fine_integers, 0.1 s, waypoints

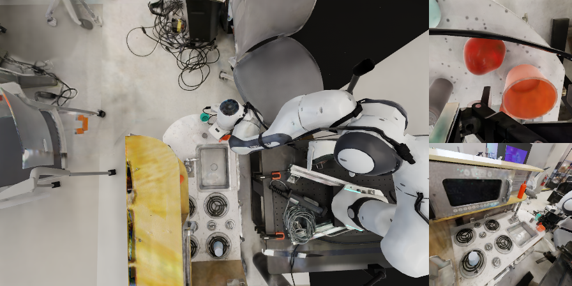R 512 -319 28, -1 18 -98, -100 3 1, 88. Camera 565 -215 1078, 0 -6 -100, -100 0 0
51157,-31870,2766,-20980,21589,2047,8776

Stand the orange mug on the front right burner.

51229,-31818,2556,-20956,21577,1907,8780
